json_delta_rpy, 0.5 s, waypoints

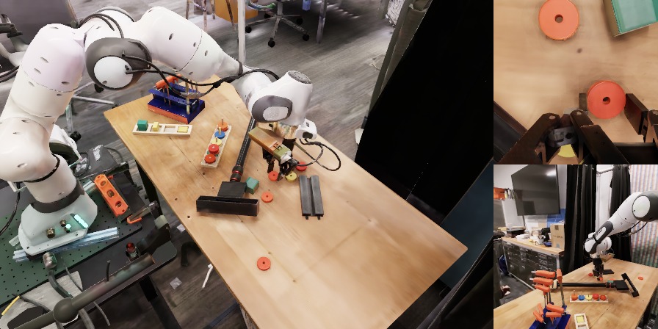R 587 -248 19, -20 -3 -98, -14 99 0, 35. Camera 82 -814 862, 39 56 -73, 82 -57 0

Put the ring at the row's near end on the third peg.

{"arm": {"position": {"x": -4.7, "y": 13.3, "z": 78.0}, "rotation": {"roll": -0.3, "pitch": -0.8, "yaw": 0.4}, "grip": 0.00}}
